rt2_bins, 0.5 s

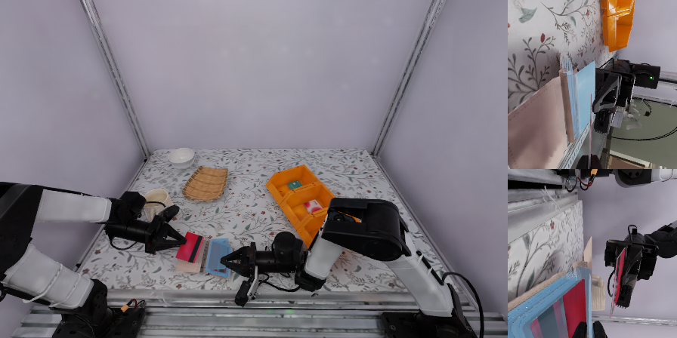R 143 103 65, 3 100 -8, 0 8 100, 3. L 182 228 104, -5 -94 -33, 0 -33 94, 0. Camera -169 8 666, 77 2 -64, 2 -100 -1

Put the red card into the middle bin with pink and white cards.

0 127 129 121 81 131 128 255 151 115 152 137 130 137 255
